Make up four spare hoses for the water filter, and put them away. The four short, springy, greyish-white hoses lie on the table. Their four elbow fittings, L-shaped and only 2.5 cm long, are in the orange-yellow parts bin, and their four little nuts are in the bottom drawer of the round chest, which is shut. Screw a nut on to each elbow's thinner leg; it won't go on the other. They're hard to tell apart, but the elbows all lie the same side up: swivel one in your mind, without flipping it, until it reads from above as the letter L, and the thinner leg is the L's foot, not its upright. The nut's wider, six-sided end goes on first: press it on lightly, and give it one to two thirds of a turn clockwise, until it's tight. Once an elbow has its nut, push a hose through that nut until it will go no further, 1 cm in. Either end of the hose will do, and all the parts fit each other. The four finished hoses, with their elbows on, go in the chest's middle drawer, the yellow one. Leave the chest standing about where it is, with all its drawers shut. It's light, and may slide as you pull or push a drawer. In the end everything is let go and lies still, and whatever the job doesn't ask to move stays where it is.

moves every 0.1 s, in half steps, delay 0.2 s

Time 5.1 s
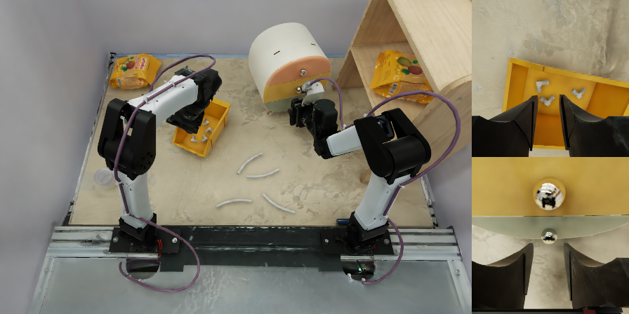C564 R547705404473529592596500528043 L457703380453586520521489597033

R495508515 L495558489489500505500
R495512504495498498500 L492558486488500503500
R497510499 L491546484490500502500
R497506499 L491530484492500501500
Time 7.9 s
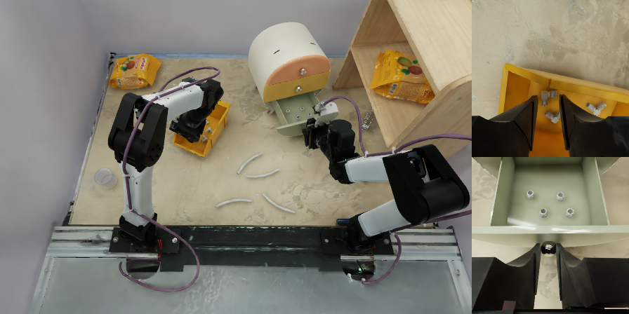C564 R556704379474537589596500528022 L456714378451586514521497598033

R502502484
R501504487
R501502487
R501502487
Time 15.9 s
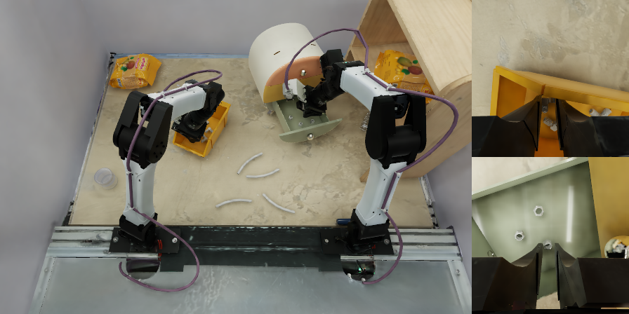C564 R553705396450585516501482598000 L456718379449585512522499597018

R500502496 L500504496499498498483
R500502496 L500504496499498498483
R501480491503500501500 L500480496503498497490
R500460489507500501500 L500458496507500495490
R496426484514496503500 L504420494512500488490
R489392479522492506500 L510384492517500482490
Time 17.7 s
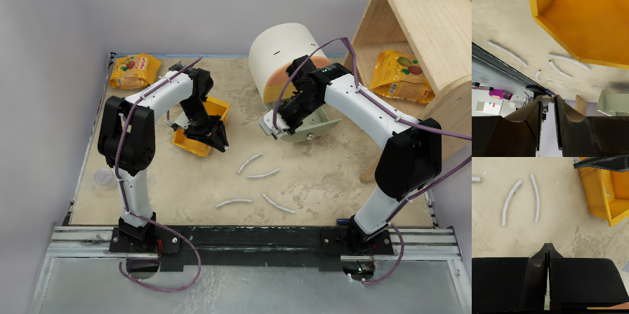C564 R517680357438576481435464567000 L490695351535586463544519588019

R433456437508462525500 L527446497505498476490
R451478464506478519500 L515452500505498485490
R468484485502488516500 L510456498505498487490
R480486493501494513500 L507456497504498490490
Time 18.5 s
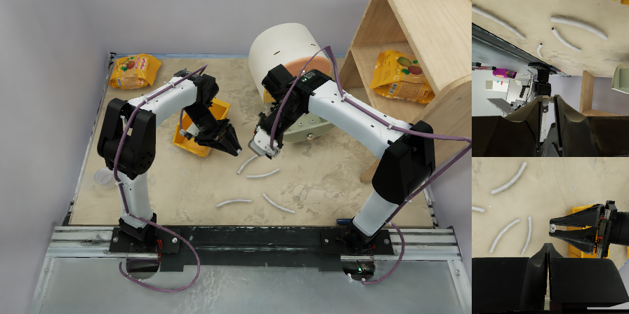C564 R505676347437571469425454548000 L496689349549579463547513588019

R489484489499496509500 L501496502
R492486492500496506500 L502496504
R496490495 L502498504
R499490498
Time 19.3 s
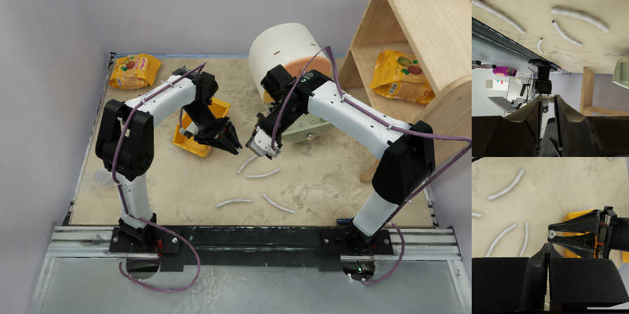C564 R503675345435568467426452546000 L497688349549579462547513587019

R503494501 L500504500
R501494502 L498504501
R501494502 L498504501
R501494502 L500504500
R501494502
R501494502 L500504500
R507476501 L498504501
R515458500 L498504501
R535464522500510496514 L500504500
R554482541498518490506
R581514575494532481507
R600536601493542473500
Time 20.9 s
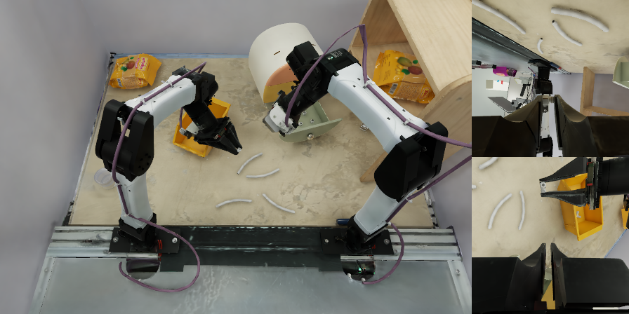C564 R520669364433573484436454561011 L497688349549579462547513587019

R623600605484560461509
R623604605485562463506
R609614585483556464507
R595622567477548466500
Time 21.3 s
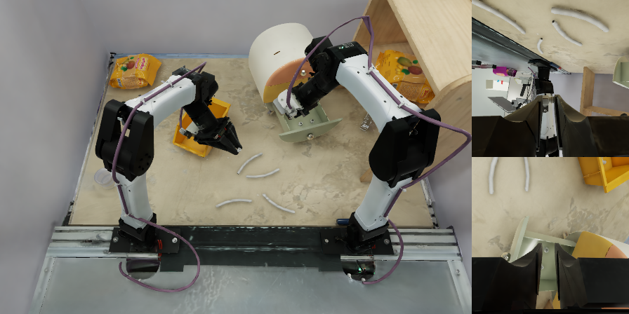C564 R537680378443582495448468579021 L497688349549579462547513587019

R565622536473534470500
R542618513470522475500
R529586503477514481500
R522558500486510486500
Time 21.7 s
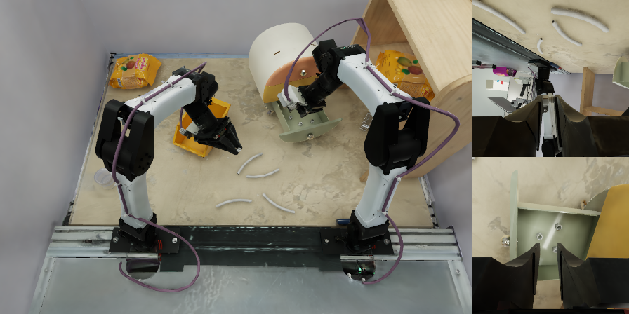C564 R546694385452588496459482590024 L497688349549579462547513587019

R520538501491508489500
R517532499492508490500
R517532499492508492500
R517532499492506492500
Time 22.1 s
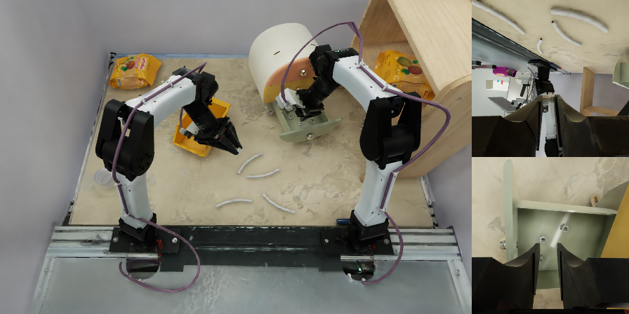C564 R547698386454588494460485591024 L497688349549579463547512587019

R514530498492506492500
R514526497493504494500
R509518496494504496500
R507508495
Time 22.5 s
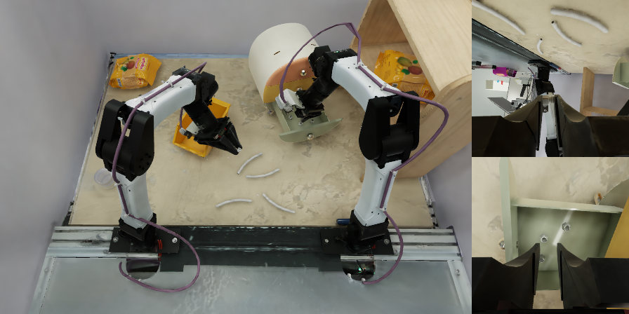C564 R548700386456590493462488592024 L497688349549579463547512587019

R502504495
R500502494
R500502496
hold
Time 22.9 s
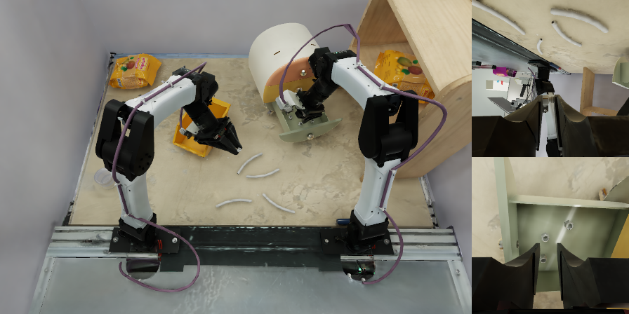C564 R549701386457590493463490592024 L497688349549579463547512587019

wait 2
R498508496498498501500
R498516494494498500500
R496522495494498500500
R497526497492498501500
R497520499
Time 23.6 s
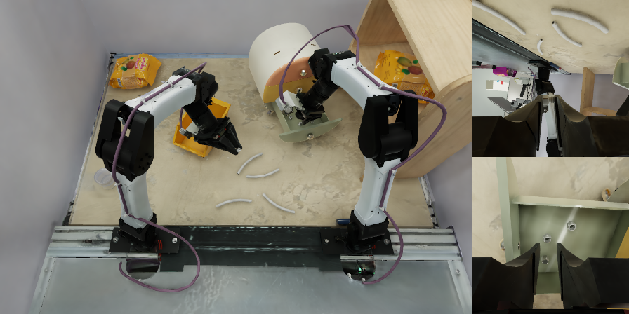C564 R549703386457590491463492593024 L497688349549579462547513587019

R496512500
R496506502
R494504502
R494502502
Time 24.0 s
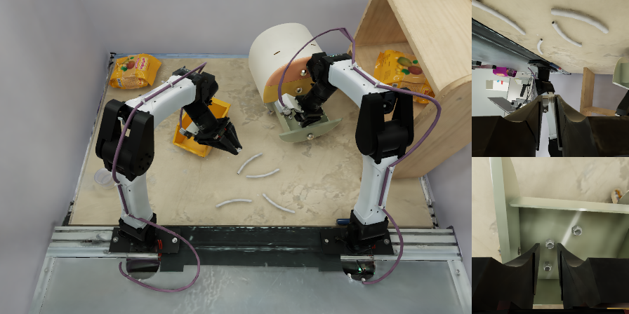C564 R549706385458590489463495593024 L497688349549579462547513587019

R494502502
R494502502
R494502502
R494502502
R494502500
R496500500
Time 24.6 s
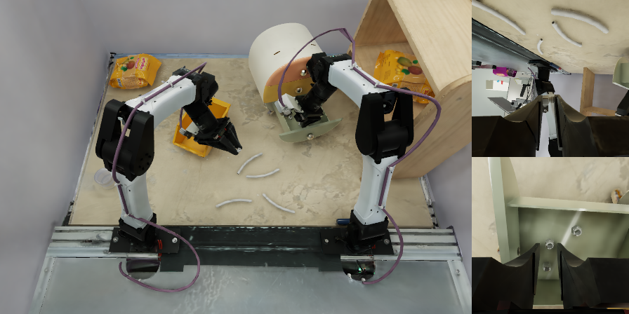C564 R549706385458590489463494593024 L497688349549579462547513587019

R496500500
R496498500
hold
hold
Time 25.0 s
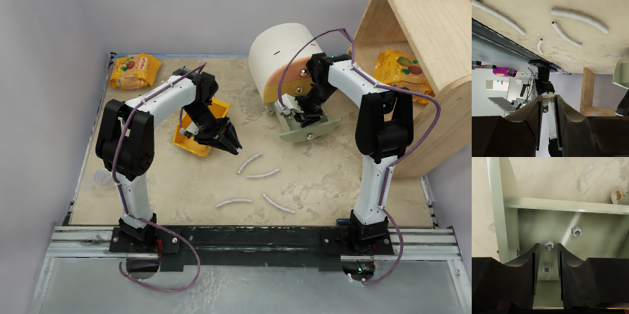C564 R549707385457590489463494593024 L497688349549579462547513587019

hold
hold
hold
R500500500499500498476 L494514502
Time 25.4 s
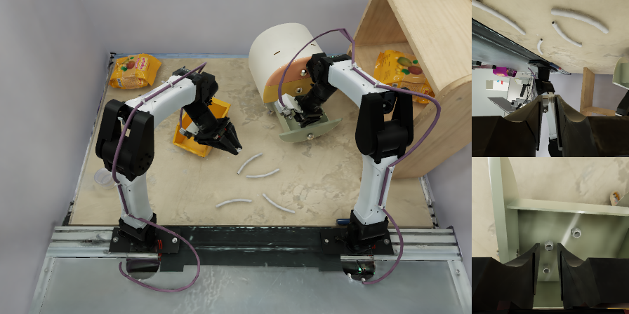C564 R549707385457589489463494593024 L497688349549579462547513587019

R500500500499500498476 L488528503502498499490
R500476500504500500486 L509502496510496487490
R502454499510500502489 L533466495519492477490
R496418491519498503489 L576438497529492464490
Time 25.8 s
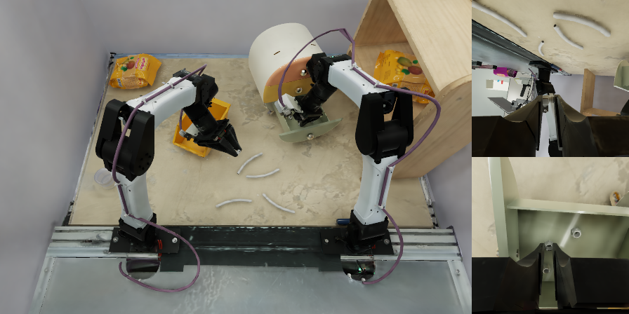C564 R549707385457589489463494593012 L496692347548579461547515587019

R489380485528496506489 L614416494532490452490
R467356451530484505490 L622428493526492453490
R446352421525474503490 L610448500517492456490
R425372386514462498490 L573462513510492468490
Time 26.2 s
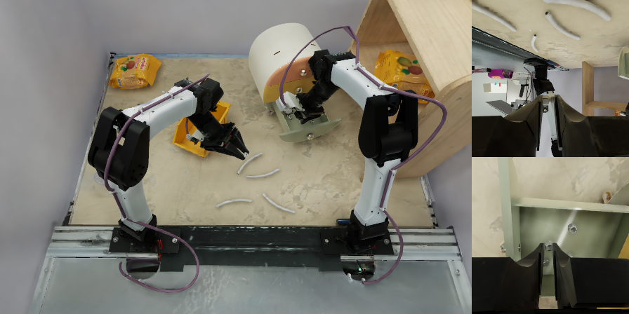C564 R548697385455589496462485591012 L507687343558576471547498588019

R418394369507458495490 L543464519507492475490
R427406366505454491490 L524464516505494481490
R436402371508454492490 L516468508505496485490
R440398371514446492490 L512470504503498486490
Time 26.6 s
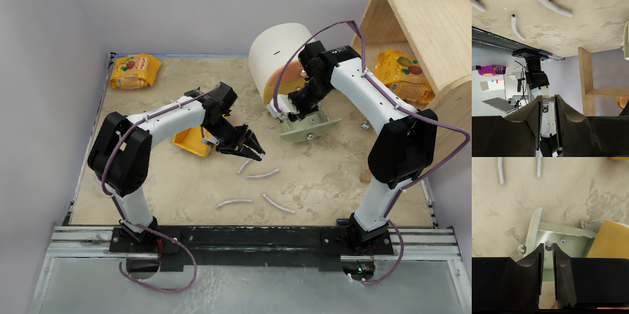C564 R533681368455589491444479580012 L514686344565572475544492590019

R441396368517438495490 L510470502504500488490
R454422378519436494490 L508470503504500488490
R468448392517436495490 L506474500503500492490
R489486437515456494490 L503482501
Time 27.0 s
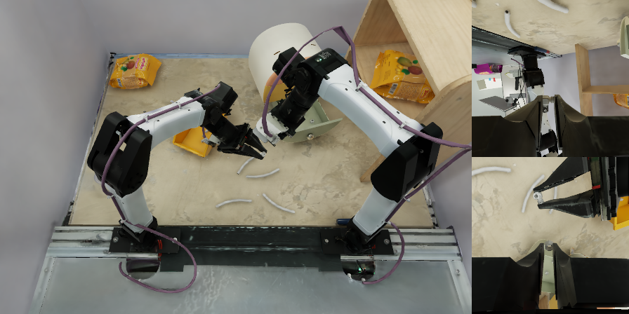C564 R520669348460590481421477557012 L515685345568569475543491590019

R500512474514474497490 L503492501
R508512494512488497490
R510504502513494499490
R504484509514496503490
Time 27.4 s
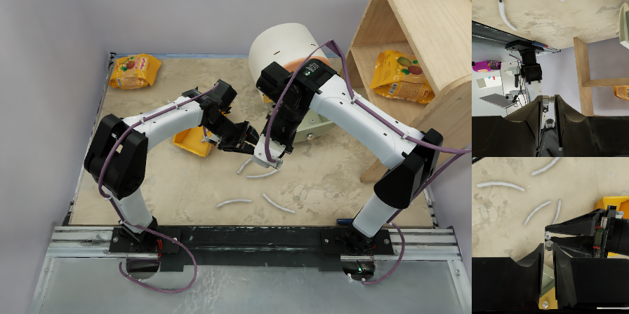C564 R518671339467591474411480541012 L516682345569568476542488590019

R506482508512498504490
R507482506512500502490
R508482503511500500490
R507484501509500501490
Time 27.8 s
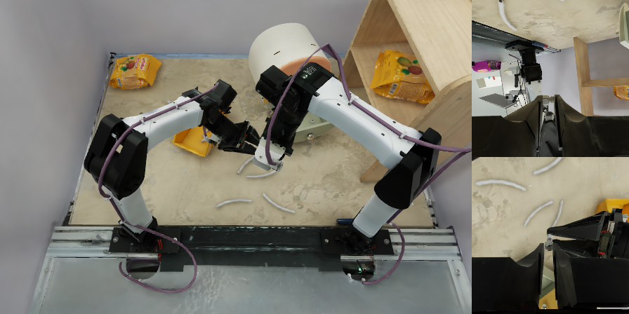C564 R517671340466591476411478539012 L516682345569568476542488590019

R506488504506500500490
R503496503
hold
hold
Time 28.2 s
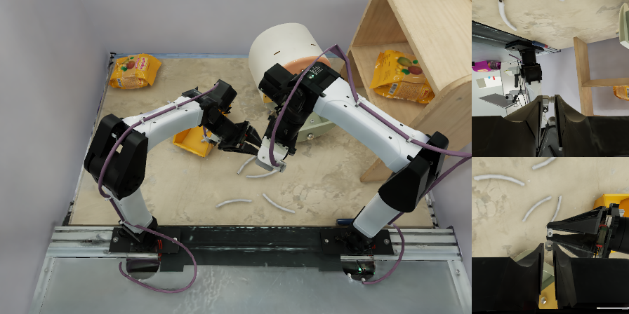C564 R518669340466592480411475538012 L516682345569568476542488590019

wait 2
R494504496
R491506493
R487508490
R484510487
R489512489
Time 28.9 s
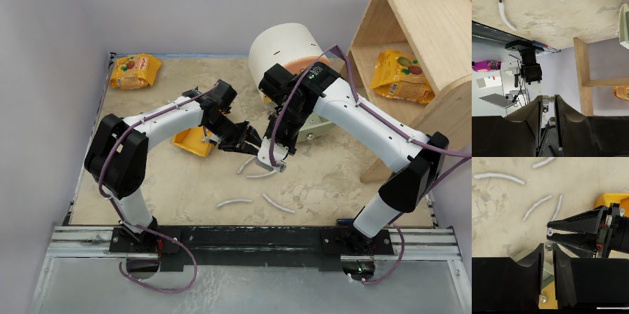C564 R518669340466592480411476538012 L516683345569568476542489590019

R493512494
R498512496497506499490
R498510496497506499490
R500508496
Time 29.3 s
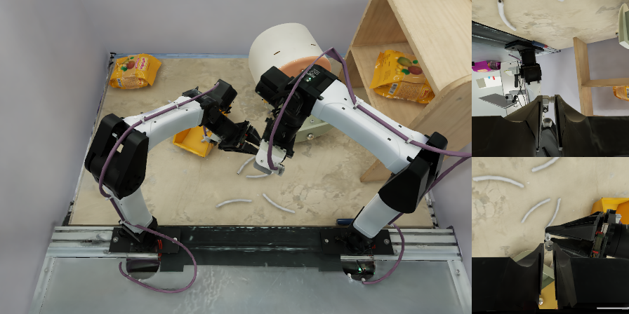C564 R517670339466592479410475536012 L516682345569568476542488590019

R500506496
R500504496
hold
hold
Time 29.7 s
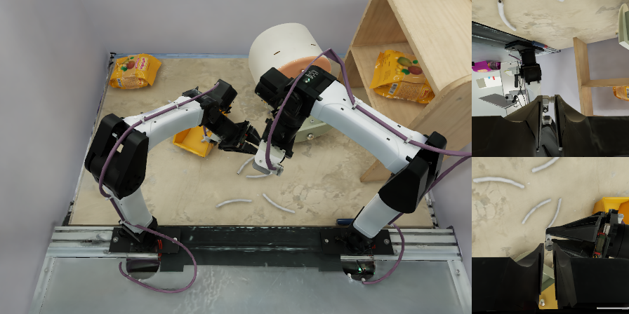C564 R517671339467592479411476538012 L516682345569568476542488590019

hold
hold
hold
hold
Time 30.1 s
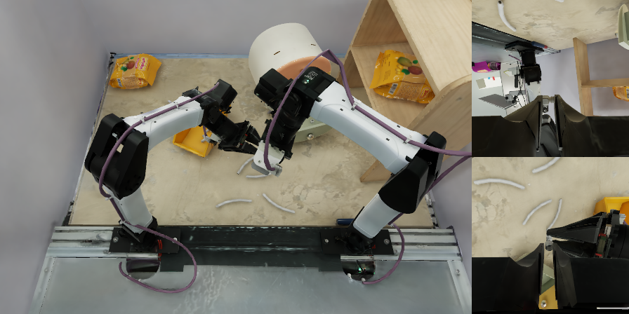C564 R517671339466592479411476539012 L516683345569568476542488590019

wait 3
R499506503
R498510505
R498512505
R497512508
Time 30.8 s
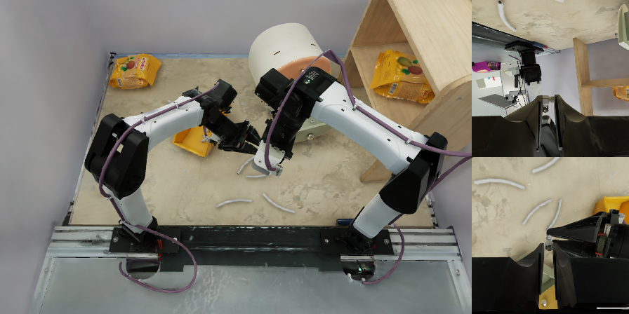C564 R517671339466592479411476539012 L516683345569568476542488590019

R497512508
R497510508
R497512508
R497512508
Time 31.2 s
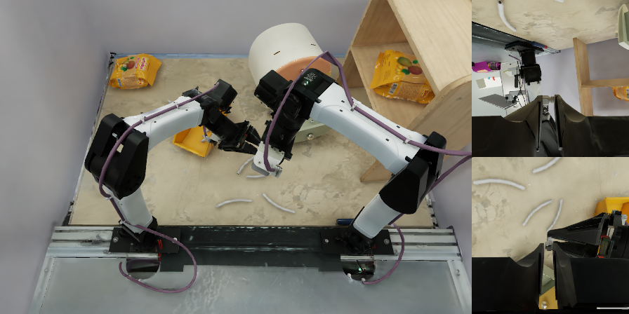C564 R517672339467592479411477539012 L516683345569568476542488590019

R495514509
R495516509
R499514507
R500510506
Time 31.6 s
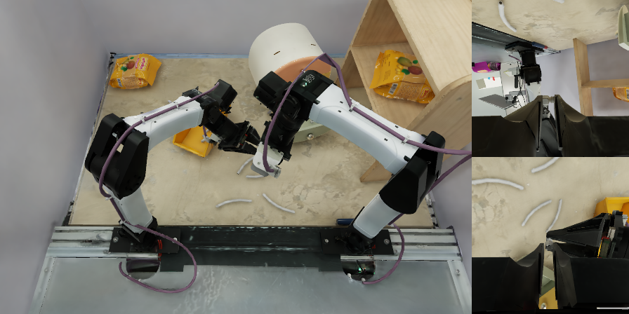C564 R516674339466592479411476539012 L516683345569568476542489590019

R500506506
R500506504
R500506504
R500506504
R500506504
R499506503
R498506501
R499506503
R499506503
R498506501
R498506501
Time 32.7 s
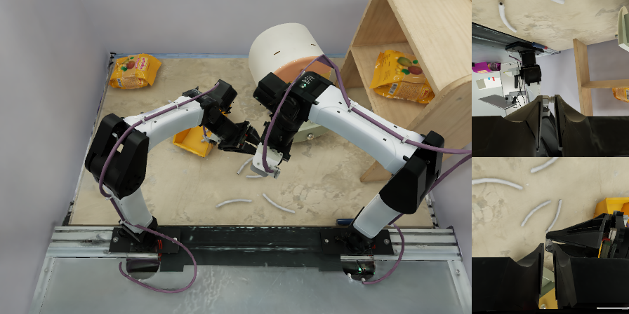C564 R516674339466592480411476539012 L515683345569569476542489590019

R498506501
R499504503
R498504501
L500496500
L501494497
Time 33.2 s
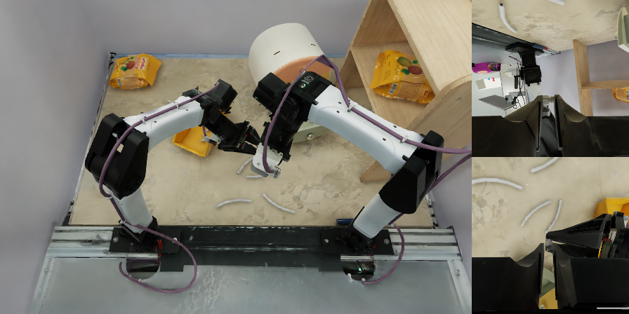C564 R516675339466592479411476538012 L515683345568569477542489590019

L502494499
R498502501499514503490 L501494497
R498502501496528506490 L502494499
R496500502493554509490 L501494497
R496496502489574515490 L503488497500502494490
R495492504486596519490 L505486496500502494490
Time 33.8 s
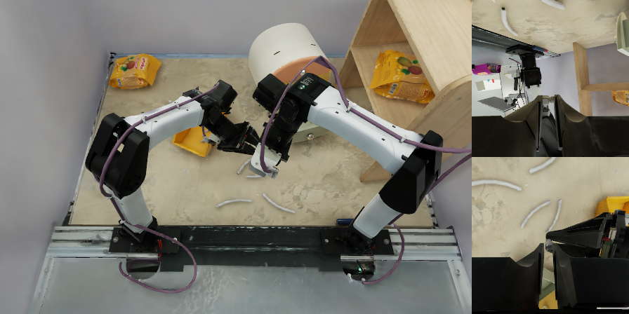C564 R515676340463591481414475545012 L515685345567570477542490590019

R496492506483612522490 L505486496500502494490
R497492508481622523490 L505486496500502494490
R498492510481628523490 L504486498500502494490
R501492513479632522490 L504488498500502494490
